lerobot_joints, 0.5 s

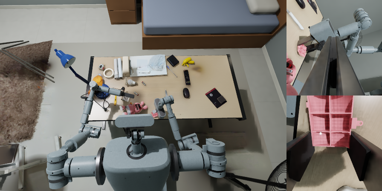R joints 149 -93 -105 -88 4 112 -89, 391 -181 20, 0 0 -100, 96 27 0, 47. L joints -149 -95 102 -71 -86 93 15, 484 33 219, -27 -96 -9, -37 2 93, 0. Camera 23 -27 1402, 36 -2 -93, -5 -100 0
{"right_j1.pos": 149.1, "right_j2.pos": -93.2, "right_j3.pos": -105.0, "right_j4.pos": -88.0, "right_j5.pos": 3.9, "right_j6.pos": 112.5, "right_j7.pos": -89.5, "right_grip.pos": 53, "left_j1.pos": -149.3, "left_j2.pos": -95.1, "left_j3.pos": 101.6, "left_j4.pos": -70.9, "left_j5.pos": -85.5, "left_j6.pos": 93.4, "left_j7.pos": 15.2, "left_grip.pos": 0}

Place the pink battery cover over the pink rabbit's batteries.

{"right_j1.pos": 149.7, "right_j2.pos": -93.3, "right_j3.pos": -104.7, "right_j4.pos": -89.3, "right_j5.pos": 4.0, "right_j6.pos": 114.3, "right_j7.pos": -89.5, "right_grip.pos": 48, "left_j1.pos": -149.2, "left_j2.pos": -95.1, "left_j3.pos": 101.6, "left_j4.pos": -71.1, "left_j5.pos": -85.6, "left_j6.pos": 93.3, "left_j7.pos": 15.1, "left_grip.pos": 47}
